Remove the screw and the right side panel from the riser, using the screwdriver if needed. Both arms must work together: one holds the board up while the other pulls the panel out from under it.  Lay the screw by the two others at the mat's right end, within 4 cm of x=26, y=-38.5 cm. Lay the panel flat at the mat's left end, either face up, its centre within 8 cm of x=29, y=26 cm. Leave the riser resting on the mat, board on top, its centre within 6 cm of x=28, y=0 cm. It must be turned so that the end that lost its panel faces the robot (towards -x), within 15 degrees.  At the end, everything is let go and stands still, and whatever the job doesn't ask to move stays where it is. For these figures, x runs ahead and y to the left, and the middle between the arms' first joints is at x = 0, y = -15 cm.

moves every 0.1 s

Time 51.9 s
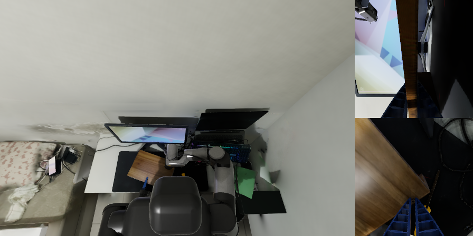C560 R496789306500600500580500559006e555696299 L448790287512499599500600501011e421733193

R500499500500466500494 L496503501
R499499499500455500494 L496503501
R499499499500452500494 L496502501
R499500499500452500494 L496502501
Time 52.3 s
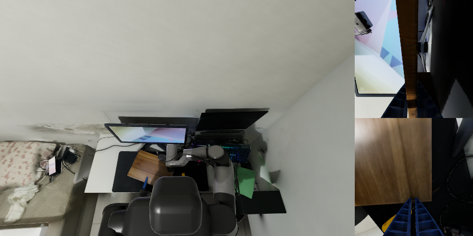C560 R496788306500600500536500593006e554694300 L448790287512499599500600501011e421733193

R499500499500452500494 L496503501
R499500499500452501494 L496503501
R499499499500452501494 L496503501
R499499498500453500494 L496503501
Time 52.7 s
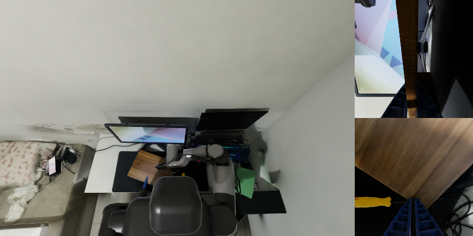C560 R496788306500600500456500590006e554690300 L448790287512499599500600501011e421733193

R499499498500453500494 L496502501
R499499498499452500494 L496502501
R500499498499463500494e503501499 L496503501
R500499498500474500494e504504499 L496503501
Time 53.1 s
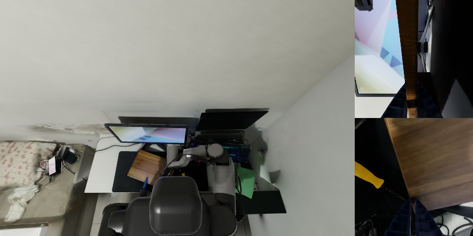C560 R496788307500600500413500548006e554688301 L448790287512499599500600501011e421733193

R499497498500479501494 L496502501
R499494498499481500494 L496502501
R499488498499483500494 L496503501
R499484498500486500494 L496503501
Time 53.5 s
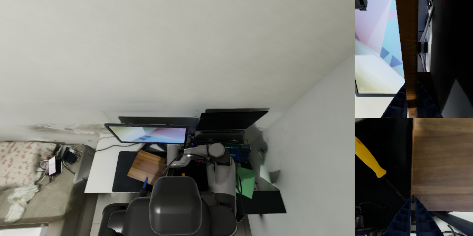C560 R496785306500600500403500523006e555687301 L448790287512499599500600501011e421733193

R499483499500490501494 L496503501
R499484499500494500494 L496503501
R500488500 L496502501
R499491501 L496502501
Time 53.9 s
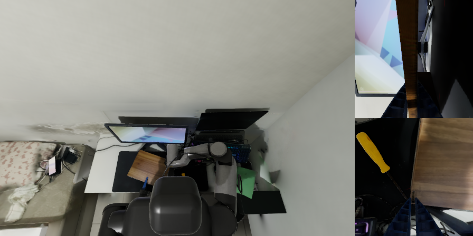C560 R496780306500600500401500516006e556683301 L448790287512499599500600501011e421733193

R500495501 L496503501
R499498500 L496503501
L496502501
L496502501
L496503501
L496503501
L496502501
L496502501
R506500499501500500494 L496502501
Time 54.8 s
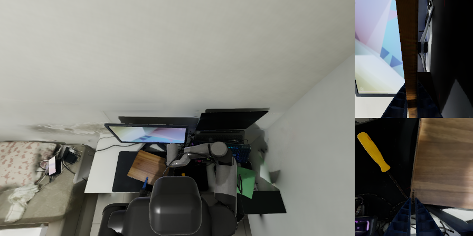C560 R496779306500600500401500516006e556683301 L448790287512499599500600501011e421733193

R512500498503500500494 L496502501
R511501499 L497502501
R511503497502500499494 L497502501
R513504498503500499494 L497501501
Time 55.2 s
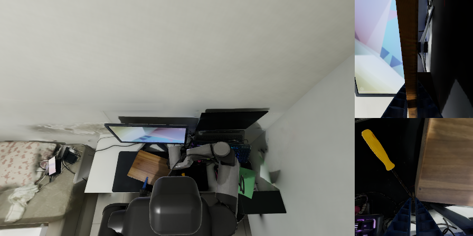C560 R500779306501600505401500516006e560682301 L448790287512499599500600501011e421733193

R516504496504500499495 L497501501
R516504497504500500494 L498501501
R516505496503500499494 L498501500
R512504497 L498500500
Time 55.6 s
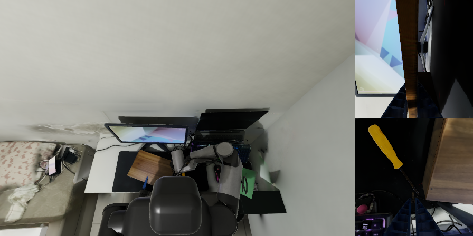C560 R506780305501600510401500516006e564682300 L448790287512500599500600500011e421733193

R512504497502500499494 L498500500500500500490
R514504498504500499495
R516506495503500499494 L498499500
R516506495503500499495
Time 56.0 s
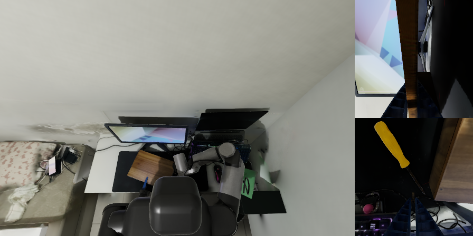C560 R511781304502599515401500516006e567682300 L448790287512500599500600500011e420733193

R516506496503500499494 L499499500
R516506496503500499494 L500498500
R516506496503500499494 L500498500
R514505496503500499494 L500498499
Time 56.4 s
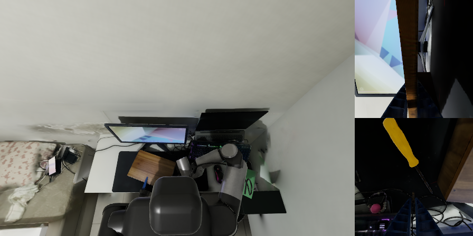C560 R516783303503598520401500516006e571683298 L448790287512500599500600500011e420732193

R514505496503500499494 L500498499
R515506496503500499494 L500497499501501500490
R516506496503501499494e514511493 L500497499
R516506496503501499494e514512492 L501497499
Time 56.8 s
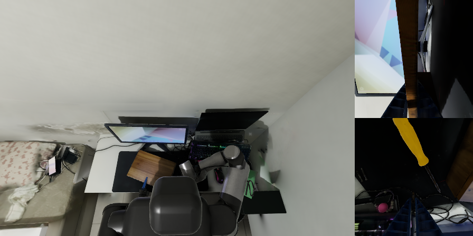C560 R522785303504597526401500516006e574685297 L447790287512500599500600500011e420732193

R515507495502501499494 L501496500
R515507495502500499494 L501496499501502500490
R516506495503500499494 L502496499
R515506495503500499494 L503496500
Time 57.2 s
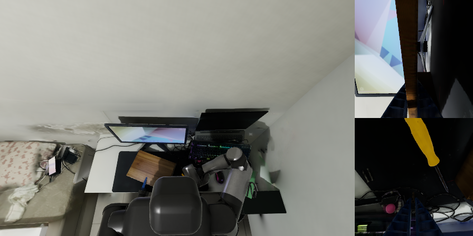C560 R527787302504595530401499516006e579688294 L446790286513500599500600500011e419732193

R514506495502500499494e514512490 L503496500
R515506496503500499494e515514488 L502496500501502499490
R515507495503501499494 L502496500
R515507494502501499494 L501496500
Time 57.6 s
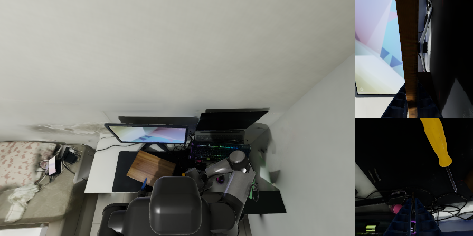C560 R532789301505594535401500516006e584692291 L446790286515501599500600500011e418731193

R516507495503501499494 L501496500501502500490
R517506495503500499494e516513485 L500495500
R516507494502500499494e518514482 L500495501
R513506495502501499494 L501496501501501499490
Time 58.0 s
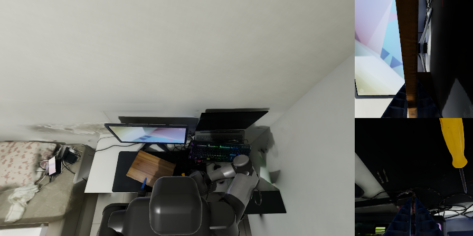C560 R538791300506592540401500516006e589696286 L446790285517501599499600499011e416731193

R511506495502501499494 L501496500
R512507495502500499494 L501496500501502499490
R513507495502500499494e513510484 L500496500
R512507496502501499494e514511482 L500496500502502500490
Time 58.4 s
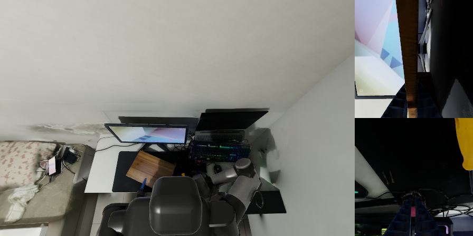C560 R542793299507590543401500516006e592699282 L445790285518501598500600499011e415730193

R511507496 L501496501
R510506497501500500494 L501495501501502500490
R509505498502500500494 L500495501
R509505496e508507487 L500496501
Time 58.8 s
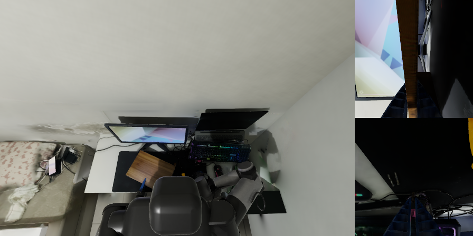C560 R545794299507589545401499517006e595701278 L445789285520501598499600499011e414729193

R506503497e507508488 L501496501
R505504498501501499494 L501496501502501499490
R504505499 L500496500
R503506498 L500496500502502499490
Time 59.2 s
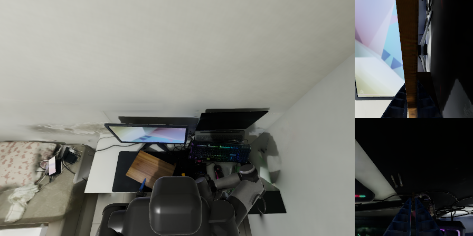C560 R546796298508588546402500517006e597703275 L445789284521500598500600500011e413729193

R503505498 L500497500
R504505498501500500494e504505491 L500497500501502500490
R505505498e505506490 L500496501
R505506497 L500496501
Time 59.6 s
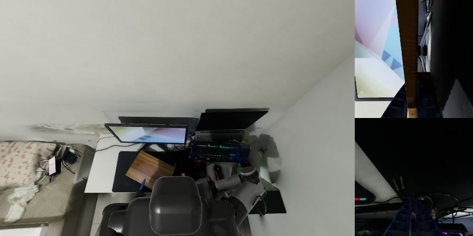C560 R547797298508588547402500517006e598704273 L444789284523501597500600499011e412729193

R504505499 L500496501501502499490
R503505500 L499497500
R502505499 L499496500501502500490
R501506498 L500496500501502500490
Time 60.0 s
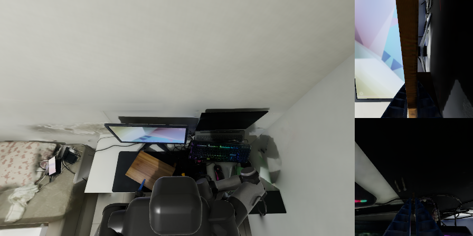C560 R548799298508588548402500518006e598705272 L444789283525501597499600499011e410728194

R499505498e501506494 L500496500
R500504498e501505495 L500496500501502499490
R500503499 L500496500
R500502500500500500519 L500496501
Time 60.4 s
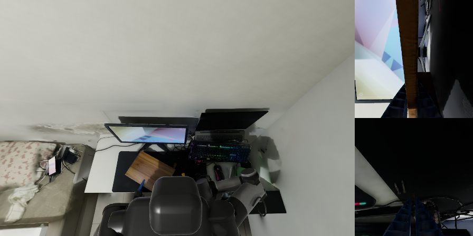C560 R548800298508588547402500518008e598706271 L443789282527501596499600499011e409728194

R500501499500499500519 L501496502
R500501499500499500515 L501497502
L501497502
L501498501
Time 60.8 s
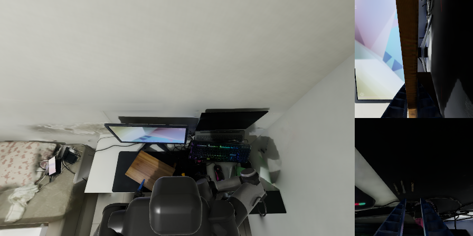C560 R548800298508588547401500517024e598706271 L443788283527500596500600500011e409728194

hold
hold
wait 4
R498496500500501500521
R495493499499501500521
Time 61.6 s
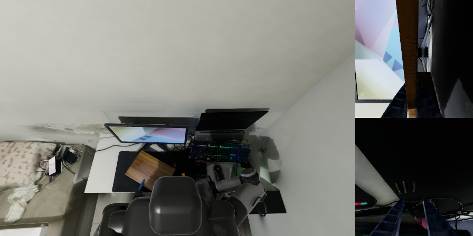C560 R548799297509588547402501518037e598706272 L443788283527500596500600500011e409728194

R486486502497501501512
R478480505495501502500
R467473510493502503500
R460470512492502504500
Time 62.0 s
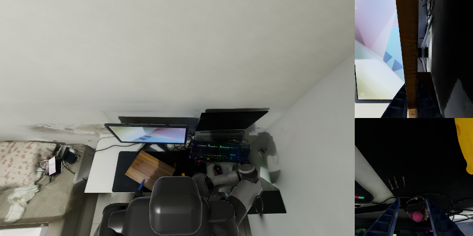C560 R540792298509593537402501521044e593703278 L443788283527500596500600500011e409728194

R451467517492502505500
R449468518490503505500e464477540
R448467521490503505500e460471539
R449465524491502504500
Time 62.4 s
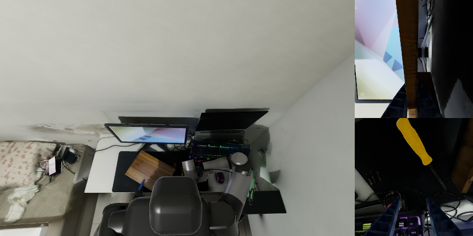C560 R522781302505598520403500525044e581696291 L443788283527500596500600500011e409728194

R448467521490503504500
R449468519490504504500
R455471516491503504500e464475518
R461475513492502503500e467473515
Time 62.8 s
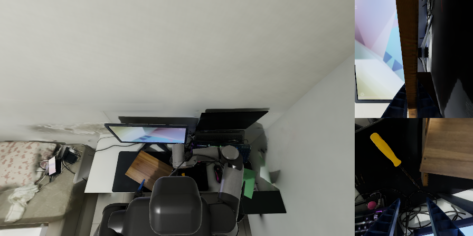C560 R505771307501600505404500529044e568690298 L443788283527500596500600500011e409728194

R474482512496502501500
R481488507497501501500
R490494502
R495497501e496490502
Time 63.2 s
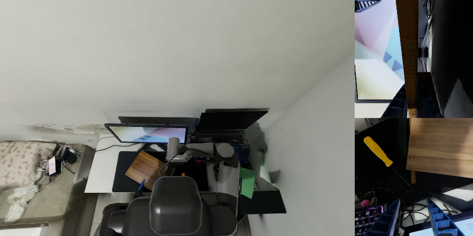C560 R497766310500600500405500531044e561685301 L443788283527500596500600500011e409728194

R499498499e499491501
R501498501
hold
hold
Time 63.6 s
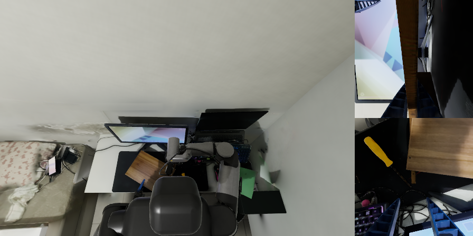C560 R497765310500600500405500531044e560683301 L443788283527500596500600500011e409728194

hold
hold
R499506500
R499512500
R500511499
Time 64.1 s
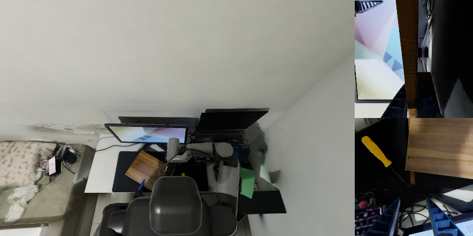C560 R497768310500600500405500531044e560684301 L443788283527500596500600500011e409728194

R500511499e496489502
R500514500e495487502
R503514503
R501515501
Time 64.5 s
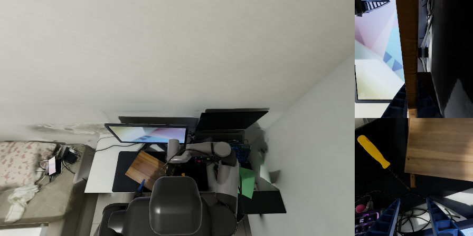C560 R497773310500600500405500531044e558682301 L443788283527500596500600500011e409728194

R500516500
R501513499
R501513499e496498501
R500515500e495499501
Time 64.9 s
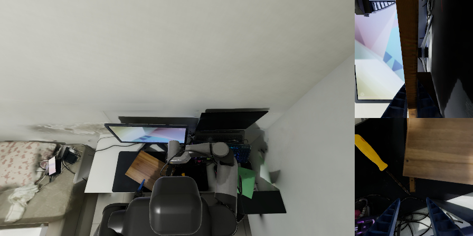C560 R497778310500600500405500531044e557684301 L443788283527500596500600500011e409728194

R501515501
R500515500
R500516499
R501517499
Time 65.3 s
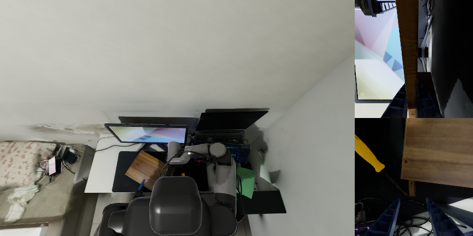C560 R497783311500600500405500531044e556686301 L443788283527500596500600500011e409728194

R501517499
R501514499
R500513499
R500513499
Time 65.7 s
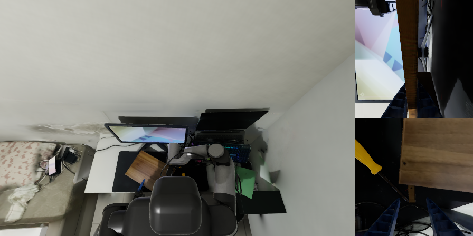C560 R497789311500600500405500531044e555689301 L443788283527500596500600500011e409728194

R500513499
R501512499
R501511499
R500510499
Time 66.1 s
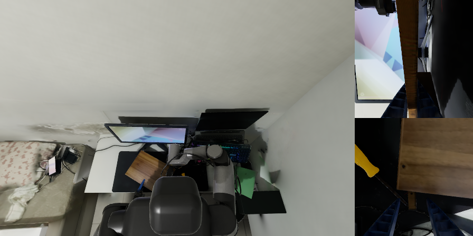C560 R497793311500600500405500531044e554692300 L443788283527500596500600500011e409728194

R500509500
R500508500
R501507499
R500506499
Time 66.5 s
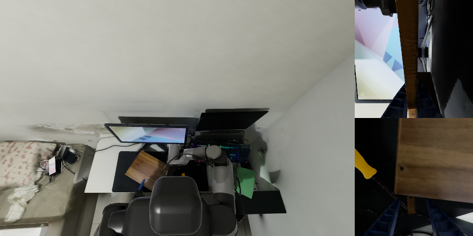C560 R497796311500600500405500531044e553694300 L443788283527500596500600500011e409728194

R500506499
R500506500
R501506499
R501506499
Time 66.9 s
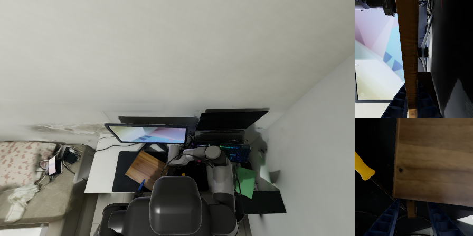C560 R497798311500600500405500531044e553695299 L443788283527500596500600500011e409728194

R500506499
R500506500
R500506500
R501506499
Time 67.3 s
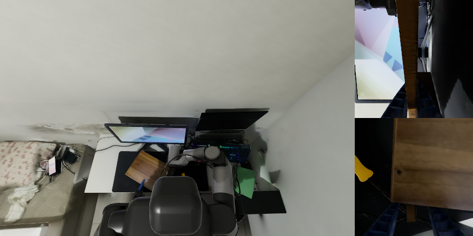C560 R497800311500600500405500531044e552696299 L443788283527500596500600500011e409728194

R500506499
R500505499
R500503499
R501502500
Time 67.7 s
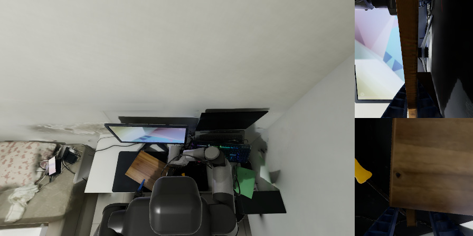C560 R497801311500600500405500531044e552697299 L443788283527500596500600500011e409728194

hold
hold
hold
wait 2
R500500500500500500460
